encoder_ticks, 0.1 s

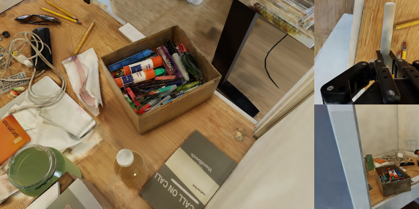R joints -20 31 -1 -112 -16 150 66, 600 -246 68, 8 -16 -98, 95 30 2, 13. Camera 835 373 572, -28 -34 -89, -77 64 0
1817,2399,2036,771,1863,3756,2798,13

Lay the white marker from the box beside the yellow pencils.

1821,2458,2028,826,1864,3741,2811,0
